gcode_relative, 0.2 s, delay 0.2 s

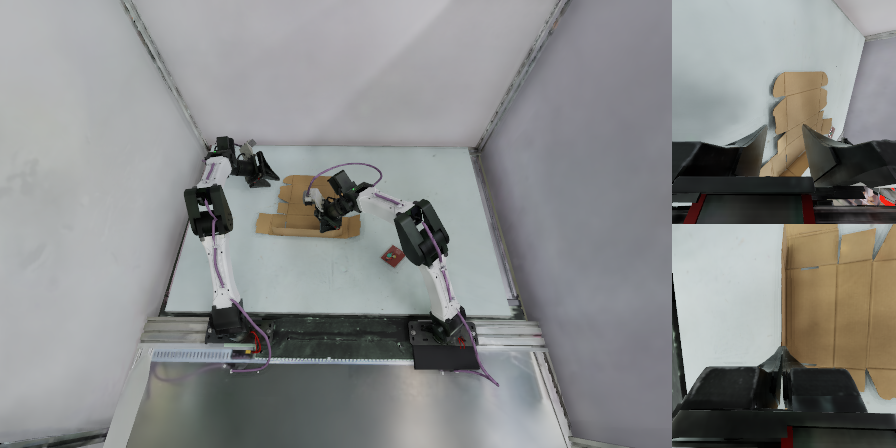R 339 68 55, -9 72 -69, 98 -4 -18, 2. L 544 266 64, 40 -66 -64, -4 -71 71, 56. Camera -179 2 985, 50 2 -87, 1 -100 -1

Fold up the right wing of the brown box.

T1 G91 G1 X0.3 Y0.2 Z0.2 A0.0 B0.0 C0.0 S0.0
T2 G91 G1 X0.0 Y-0.3 Z-0.3 A-0.1 B0.0 C-0.1 S55.1
